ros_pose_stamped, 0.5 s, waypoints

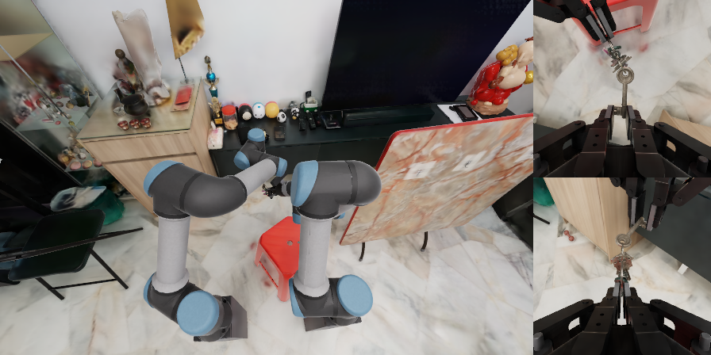R 551 -33 239, 50 50 -71, 70 -71 0, 3. L 641 16 268, 0 0 -100, -25 97 0, 14. Camera -91 23 1173, 62 -4 -79, -9 -100 -3
right_pose: {position: {x: 0.5509, y: -0.0329, z: 0.2392}, orientation: {x: -0.854, y: -0.352, z: -0.354, w: 0.146}}
right_gripper: {position: 0.0029}
left_pose: {position: {x: 0.6406, y: 0.0156, z: 0.2683}, orientation: {x: -0.127, y: 0.992, z: -0.002, w: 0.002}}
left_gripper: {position: 0.0142}

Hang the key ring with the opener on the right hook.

right_pose: {position: {x: 0.5508, y: -0.0331, z: 0.2388}, orientation: {x: -0.854, y: -0.352, z: -0.354, w: 0.146}}
right_gripper: {position: 0.0005}
left_pose: {position: {x: 0.6687, y: 0.0440, z: 0.2969}, orientation: {x: -0.127, y: 0.992, z: -0.002, w: 0.002}}
left_gripper: {position: 0.0272}
